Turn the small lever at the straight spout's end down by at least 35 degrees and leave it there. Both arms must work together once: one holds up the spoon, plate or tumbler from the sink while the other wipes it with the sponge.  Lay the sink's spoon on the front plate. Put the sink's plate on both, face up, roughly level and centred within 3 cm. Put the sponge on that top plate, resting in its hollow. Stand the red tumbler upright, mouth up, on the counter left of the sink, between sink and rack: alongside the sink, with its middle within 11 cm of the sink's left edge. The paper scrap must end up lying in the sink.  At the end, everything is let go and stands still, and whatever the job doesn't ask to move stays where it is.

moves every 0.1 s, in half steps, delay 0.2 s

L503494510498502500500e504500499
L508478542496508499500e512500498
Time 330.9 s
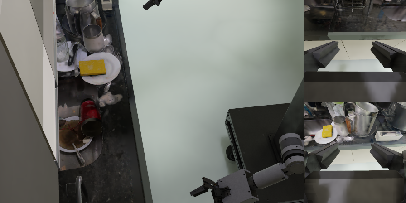C554 R485780586426566489488503599074e624736610 L532797358427567490485498599074e672739375 E500547

L520462575492514501500e525498495
L535450610490520501500e537496493
L553440639490522501500e545494494
L573432658492522503500e551492495
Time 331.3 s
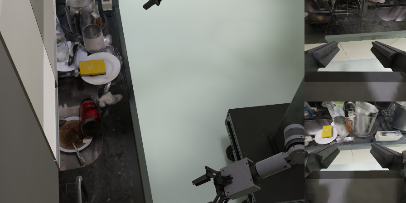C554 R485780586426566489488503599074e624736610 L534791368426566493492502600074e675738374 E500547

L591430662495524503500e555492496
L603430658502522502500e555490496
L606432642506516501500e549490499
L597438616508512501500e542490500
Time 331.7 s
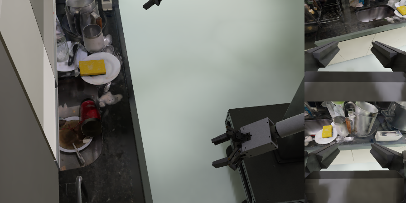C554 R485780586426566489488503599074e624736610 L553775405424565504510506599074e687737373 E500547

L577452585510510501500e534492501
L550470549506506499500e522494501
L520488519e506498503
L503494506
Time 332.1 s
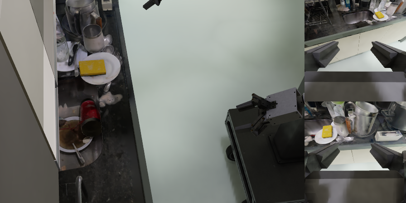C554 R485780586426566489488503599074e624736610 L568766422424564512517501599074e693735372 E500547

L499496506
L499496504
L499496504
L499496504
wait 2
R505504491e502500498
R523514463501496496500e507502495
R548528428501492490500e514504490
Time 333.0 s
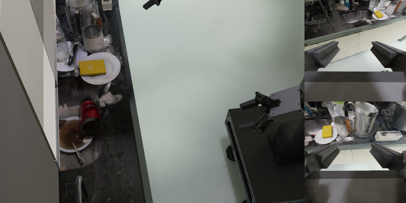C554 R486780586426566489488503599074e624737609 L570765423425565512517501599074e694735372 E500547

R573538397502488486500e521506483
R598544374504486484500e527508480
R620546361506486483500e532508476
R639544358508484483500e536508475
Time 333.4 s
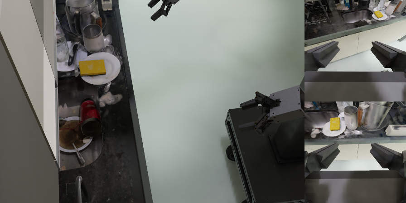C554 R499787566432572485481503598074e628738606 L570765423425565512517501599074e694735372 E500547

R653536360508486485500e540508475
R662528367508488487500e540506475
R664516377507488491500e542506475
R664504392505490493500e541504477
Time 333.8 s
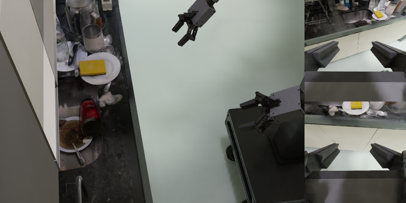C554 R526795540442579483473501596074e635739602 L570765423425565512517501599074e694735372 E500547

R658494407505492497500e539502481
R644484421502492498500e535502483
R630480435500494500500e530500484
R612476449e526500487
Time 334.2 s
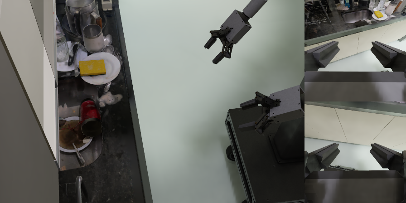C554 R560795518447583482467499595074e643740598 L570765423425565512517501599074e694735372 E500547

R592478460499498504500e522500489
R566482473e517500494
R538488485498498502500e508500497
R513494496e504500501
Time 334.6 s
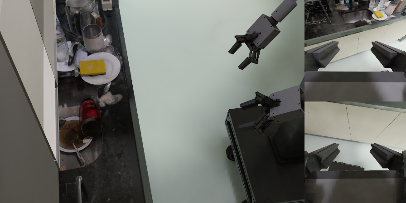C554 R584790507446582480465500594074e648740595 L570765423425565512517501599074e694735372 E500547

hold
hold
hold
hold
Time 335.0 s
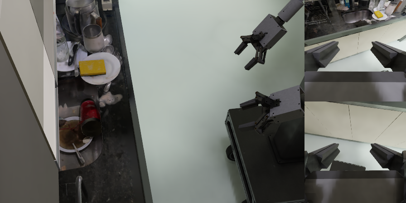C554 R586789506446581479465501594074e649740595 L570765423425565512517501599074e694735372 E500547

B505499501
B510497501
B514496500
B518494500
B519494500
B519493500
B519493500
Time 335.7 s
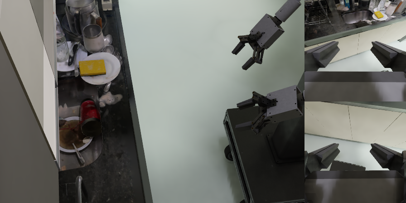C554 R582789507446581479465501594074e645740595 L566765423425565512517501599074e691735373 E500547

B519493500
B519493500
B519494500
B519494500
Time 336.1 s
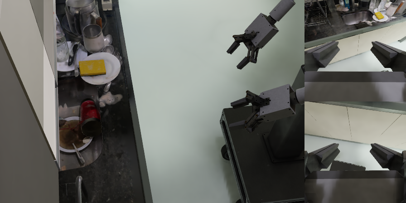C554 R577789507446581479465501594074e640740596 L561765424425565512517501599074e686735374 E500547

B519494500
B519493500
B519493500
B519493500
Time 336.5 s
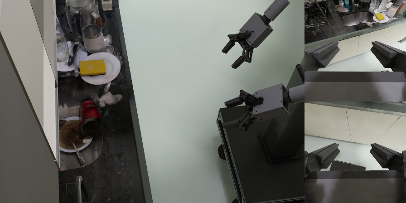C554 R573789508446581479465501594074e636740596 L557765425425565512517501599074e681735374 E500547

B519493500
B519493500
B519494500
B519494500
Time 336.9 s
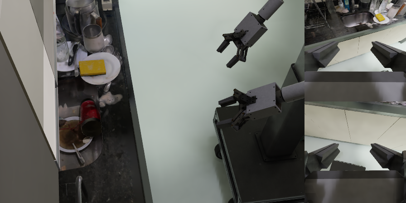C554 R567789509446581479465501594074e630740597 L551765426425565512517501599074e676735375 E500547

B519494500
B519493500
B519493500
B519493500
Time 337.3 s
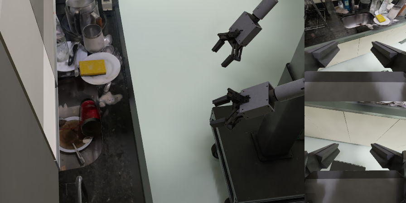C554 R562789510446581479465501594074e625740598 L546765426425565512517501599074e671735376 E500547

B519493500
B519493500
B519494500
B519494500
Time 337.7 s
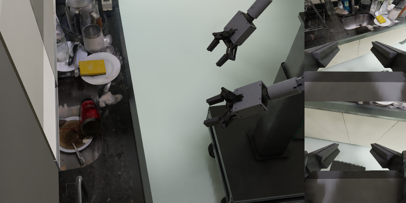C554 R557789511446581479465501594074e620740599 L541765427425565512517501599074e666735377 E500547

B519494500
B519493500
B520493500
B520493500
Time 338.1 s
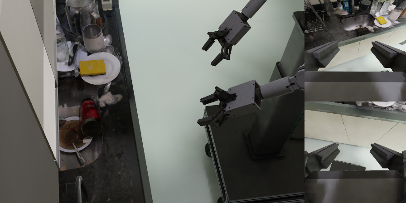C554 R552789511446581479465501594074e615740600 L536765428425565512517501599074e661735377 E500547

B520493500
B519493500
B519493500
B519494500
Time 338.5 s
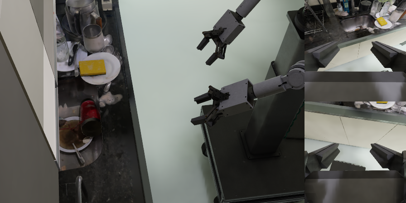C554 R547789512446581479465501594074e610740600 L531765429425565512517501599074e656735378 E500547

B519494500
B519494500
B519493500
B519493500
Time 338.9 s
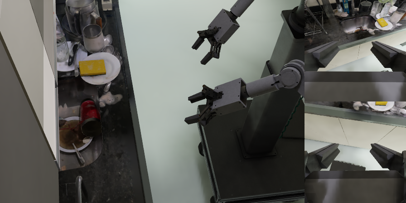C554 R542789513446581479465501594074e606740601 L527765429425565512517501599074e651735379 E500547

B519493500
B519493500
B519493500
B519493500
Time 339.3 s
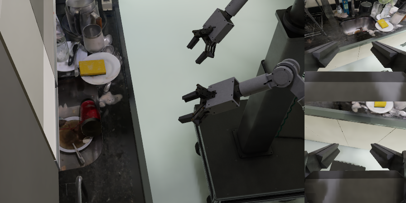C554 R537789514446581479465501594074e600740602 L521765430425565512517501599074e646735380 E500547

B519494500
B519494500
B519494500
B519493500
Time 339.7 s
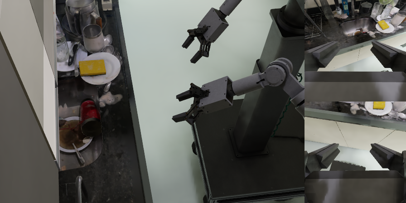C554 R532789515446581479465501594074e596740603 L517765431425565512517501599074e641735381 E500547

B519493500
B519493500
B519493500
B519494500
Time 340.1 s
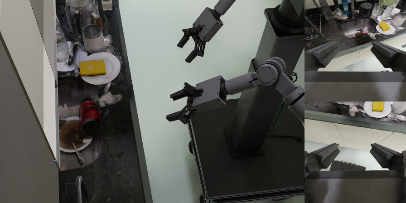C554 R527789515446581479465501594074e591740604 L512765432425565512517501599074e636735381 E500547

B519494500
B519494500
B519493500
B519493500
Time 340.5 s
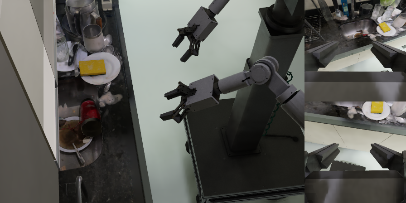C554 R522789516446581479465501594074e585740604 L506765433425565512517501599074e631735382 E500547

B519493500
B520493500
B519493500
B519493500
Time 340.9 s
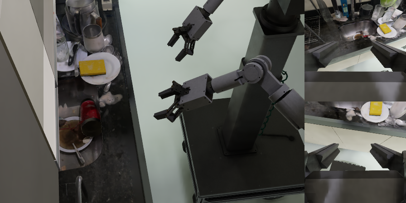C554 R517789517446581479465501594074e581740605 L502765433425565512517501599074e626735383 E500547

B519493500
B519494500
B519494500
B519494500
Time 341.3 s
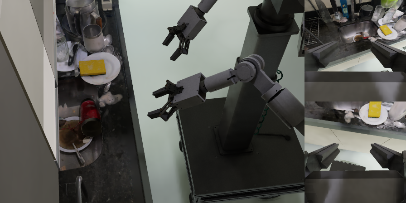C554 R512789518446581479465501594074e576740606 L497765434425565512517501599074e621735384 E500547

B519493500
B519493500
B519493500
B520493500
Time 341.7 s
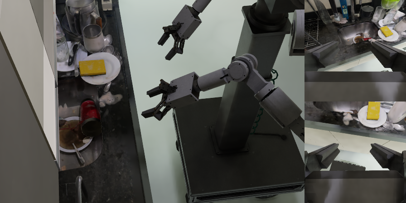C554 R507789518446581479465501594074e571740607 L492765435425565512517501599074e616735385 E500547

B519494500
B519494500
B519494500
B519493500
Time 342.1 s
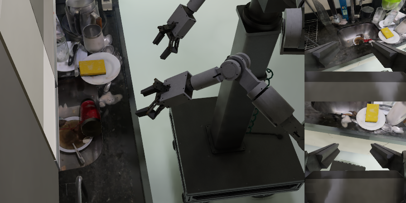C554 R502789519446581479465501594074e565740608 L486765436425565512517501599074e611735385 E500547

B519493500
B519493500
B519493500
B519493500
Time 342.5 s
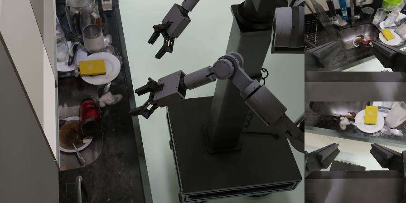C554 R497789520446581479465501594074e560740608 L481765437425565512517501599074e605735386 E500547

B519493500
B520493500
B520494500
B520494500
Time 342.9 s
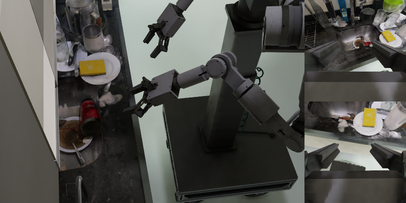C554 R492789521446581479465501594074e555740609 L476765438425565512517501599074e600735387 E500547

B519494500
B519493500
B519493500
B519493500
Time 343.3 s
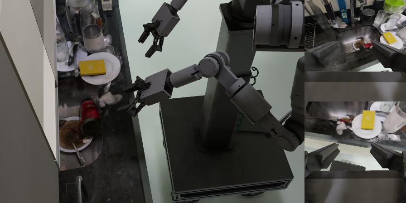C554 R487789522446581479465501594074e550740610 L471765438425565512517501599074e595735388 E500547

B519493500
B519493500
B519493500
B519494500
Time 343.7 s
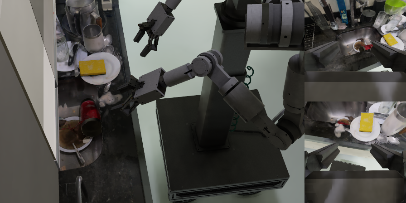C554 R482789522446581479465501594074e545740611 L466765439425565512517501599074e591735389 E500547

B519494500
B519494500
B519493500
B519493500
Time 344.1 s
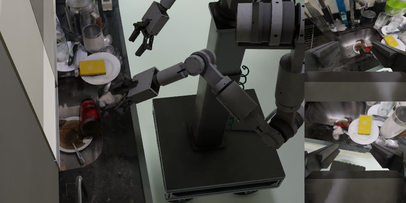C554 R477789523446581479465501594074e540740612 L461765440425565512517501599074e585735389 E500547

B519493500
B519493500
B519494500
B519494500
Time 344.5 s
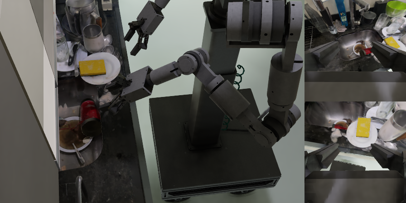C554 R472789524446581479465501594074e535740612 L456765441425565512517501599074e581735390 E500547

B519494500
B519493500
B519493500
B519493500
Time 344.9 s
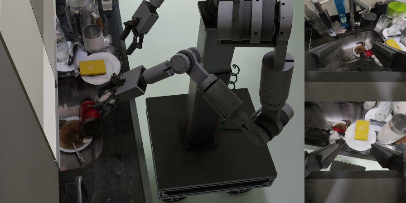C554 R467789525446581479465501594074e530740613 L451765441425565512517501599074e575735391 E500547

B519493500
B519493500
B519493500
B519494500
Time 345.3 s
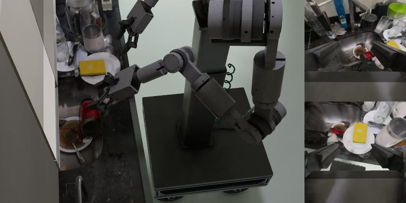C554 R462789526446581479465501594074e525740614 L446765442425565512517501599074e571735392 E500547

B519494500
B519494500
B515495500
B510496500
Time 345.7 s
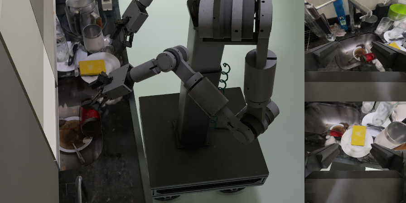C554 R457789526446581479465501594074e520740615 L441765443425565512517501599074e566735393 E500547

B506497500
hold
hold
hold
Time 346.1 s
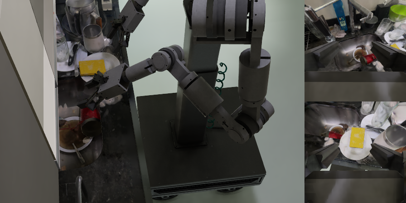C554 R454789527446581479465501594074e517740615 L438765443425565512517501599074e563735393 E500547

hold
L489496505501498504486
L479490509501494506486
L476490511501494508490
L480490511501494506500e481504503
L481490509499494506487e474504498
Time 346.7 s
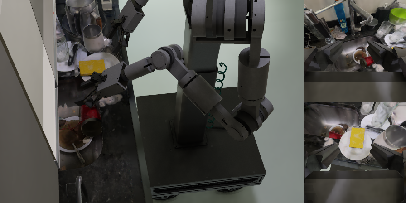C554 R454789527446581479465501594074e517740615 L436764445423562511514500599058e562735395 E500547

L477488509499494508486
L476488511499494508489
L480490511499496506500
L478490511501496506487e472504498
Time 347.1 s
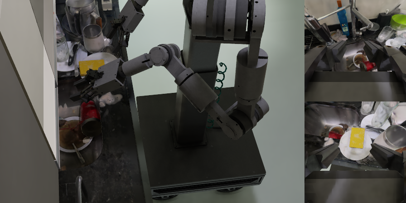C554 R454789527446581479465501594074e517740615 L431762446419559507509501600042e559736397 E500547

L476490511501494506487e466504495
L474488511499494508490
L479488509499496506500
L481490509501496506487
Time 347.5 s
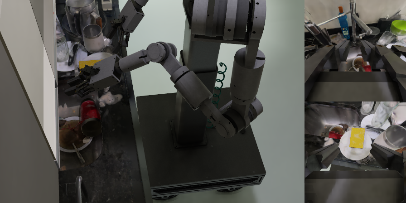C554 R454789527446581479465501594074e517740615 L426760449416554503504501600026e554737399 E500547

L476488511501494506487e468502500
L476488511499494508490e458502496
L479488509499496508500
L479494509499496506489
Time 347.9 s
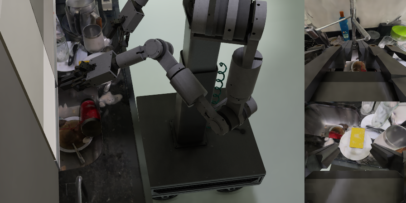C554 R454789527446581479465501594074e517740615 L422757451414551501501500600012e550738402 E500547

L475496509501494504489
L472494510501494506495e458500500
L479496507e458500486
L479502503
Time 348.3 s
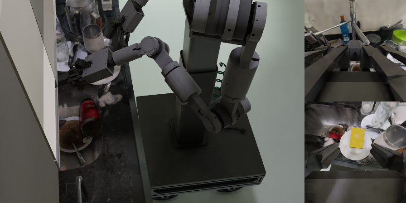C554 R454789527446581479465501594074e517740615 L417756453412547497496499600000e544738403 E500547

L475510503
L475512503
L475512503e465496487
L481516503e468496485
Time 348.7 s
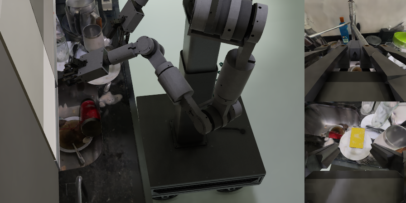C554 R454789527446581479465501594074e517740615 L413758454411546497497500600000e538738402 E500547

L486518502
L490518503
L490516501
L496510499
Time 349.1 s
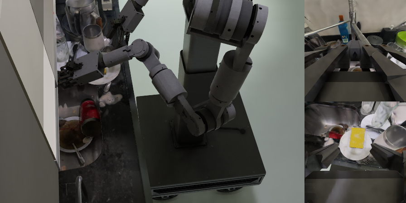C554 R454789527446581479465501594074e517740615 L409762454411546497496500600000e534738400 E500547

L498508500e486496488
L500512502e484496486
L498514500
L500512500
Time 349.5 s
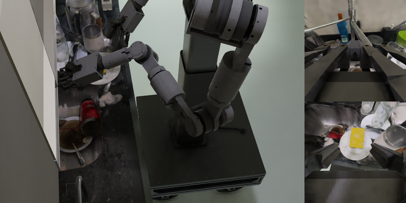C554 R454789527446581479465501594074e517740615 L408764455411546497496500600000e532737399 E500547

L500512500
L500510500
L500508502
L500508502
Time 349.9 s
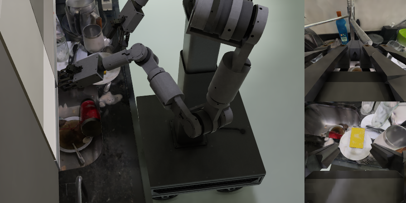C554 R454789527446581479465501594074e517740615 L409766455411546497497500600000e531737398 E500547

L500508500e489498492
L500508500e487498490
L498508500
L498508500
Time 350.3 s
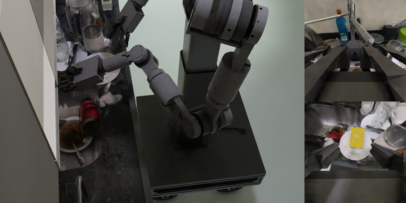C554 R454789527446581479465501594074e517740615 L408768455411546497496500600000e531737397 E500547

L500508500
L500508500
L500508500
L500508500
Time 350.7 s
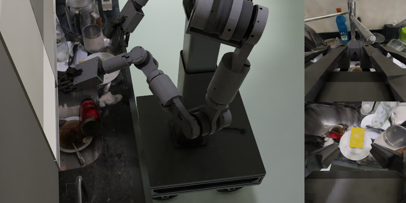C554 R454789527446581479465501594074e517740615 L408769455411546496496500600000e530737397 E500547

L500508500
L500506500
hold
hold
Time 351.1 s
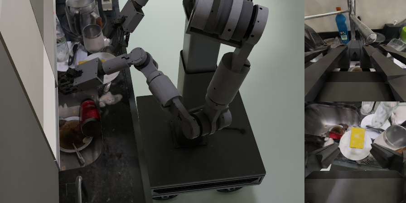C554 R454789527446581479465501594074e517740615 L408770455411545496496500600000e530737397 E500547

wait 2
R496506497 L512502498503498494514
R490510497502502502500 L523504495508496487509
R488510496501504504500 L527506496510496483509
R488510496e480502499 L529508496510498483500
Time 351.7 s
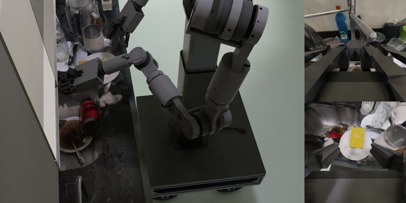C554 R453791528446582481466500594074e516740615 L410770455413549497495498600008e531737397 E500547

R494506497e473502504 L519504497505498491500
R490506499499502504500 L517506496506498489507
R488510496 L523510497508498483507
R486514496501502504500 L527512496511496479506
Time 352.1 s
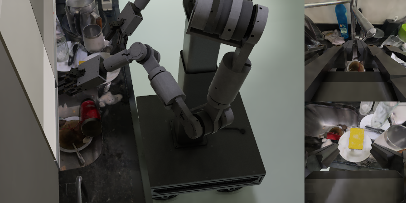C554 R452793527444580481468500595074e514740615 L414772454418557499493493600009e532737397 E500547

R490510497 L518510499508498485500e487498492
R490508497499504504500e478500497 L514516500510498485500e481496489
R486510496e474500496 L512522498511498481500
R485512494501502504500 L512524500511496479500
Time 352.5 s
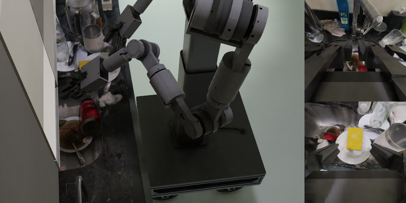C554 R450795526442579483470499595074e513740614 L419775453426567501490488599014e532737397 E500547

R490510499 L508516499508498487500
R490508499502502502500 L508518501508498487500
R491510495499502504500 L508526501508498483500
R488512496e478500497 L508526503511498481500
